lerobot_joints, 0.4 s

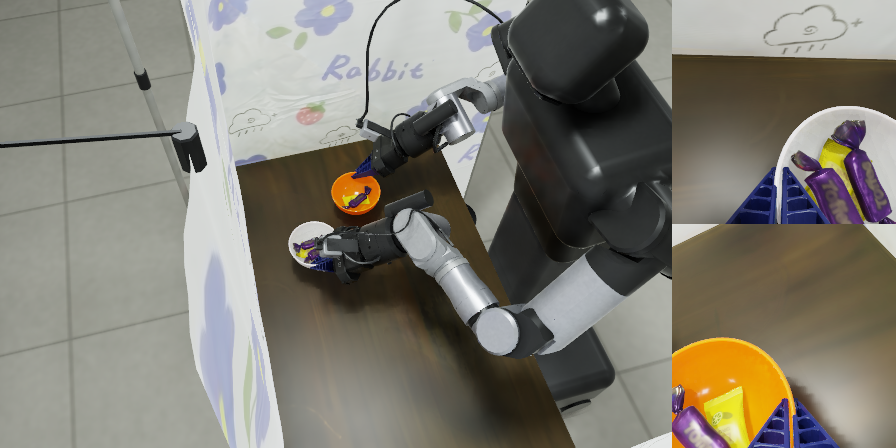R joints 30 -25 8 -131 3 41 -44, 301 -309 73, 78 -11 -62, -31 -93 -22, 4. L joints -48 16 -64 -91 -6 67 5, 461 -76 96, 76 -24 -60, -13 -97 22, 5. Camera 574 544 1282, -13 -51 -85, -97 26 0
{"right_j1.pos": 30.3, "right_j2.pos": -25.2, "right_j3.pos": 8.5, "right_j4.pos": -131.3, "right_j5.pos": 3.4, "right_j6.pos": 41.4, "right_j7.pos": -43.8, "right_grip.pos": 4, "left_j1.pos": -47.9, "left_j2.pos": 16.4, "left_j3.pos": -63.9, "left_j4.pos": -91.2, "left_j5.pos": -6.5, "left_j6.pos": 66.7, "left_j7.pos": 5.2, "left_grip.pos": 5}

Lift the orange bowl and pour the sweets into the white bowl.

{"right_j1.pos": 20.0, "right_j2.pos": -28.5, "right_j3.pos": 11.9, "right_j4.pos": -134.1, "right_j5.pos": -1.5, "right_j6.pos": 51.9, "right_j7.pos": -46.6, "right_grip.pos": 0, "left_j1.pos": -49.5, "left_j2.pos": 24.0, "left_j3.pos": -61.9, "left_j4.pos": -99.8, "left_j5.pos": -1.3, "left_j6.pos": 68.4, "left_j7.pos": 9.4, "left_grip.pos": 0}
